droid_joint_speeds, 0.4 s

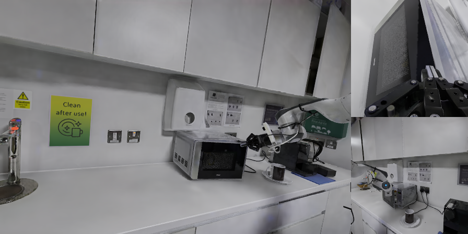R joints 10 -14 -18 -137 86 136 16, 587 48 251, 65 65 -39, 68 -26 69, 0. Camera -121 960 484, 86 -49 -10, -48 -87 12

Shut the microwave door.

[0.02, 0.11, 0.01, 0.07, 0.45, 0.10, -0.42, 0.99]
